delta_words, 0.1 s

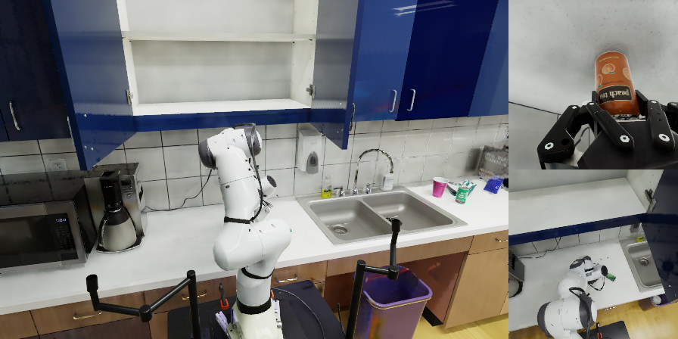R -114 813 1356, -58 77 26, -41 0 -91, 56. Camera 886, 0 36 93, 100 0 0

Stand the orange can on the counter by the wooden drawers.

R left 2 up 1 tipaway 0 close 40
